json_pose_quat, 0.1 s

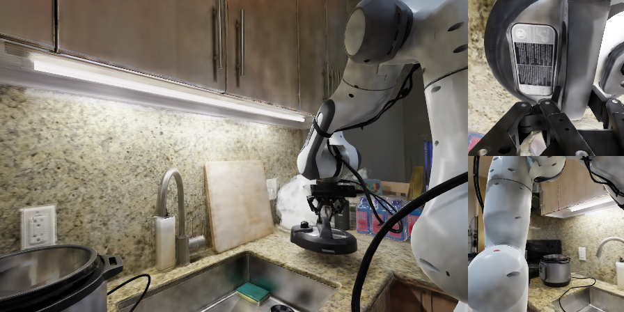R 398 -464 151, 19 -30 -94, 87 49 3, 28. Camera 56 408 375, 68 -74 2, -74 -68 -2
{"arm": {"position": [0.398, -0.464, 0.151], "rotation": [0.161, 0.499, 0.848, -0.080], "gripper": 0.028}}

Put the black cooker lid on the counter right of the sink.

{"arm": {"position": [0.411, -0.497, 0.128], "rotation": [0.162, 0.489, 0.852, -0.092], "gripper": 0.000}}
